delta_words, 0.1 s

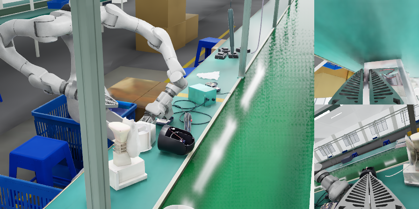R -189 669 1641, 94 21 -27, -33 36 -87, 0. L -88 855 1725, -60 64 -48, 63 1 -77, 14. Camera 888, 0 38 93, 100 0 0

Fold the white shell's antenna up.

R right 0 L right 0 tipaway 0 close 14
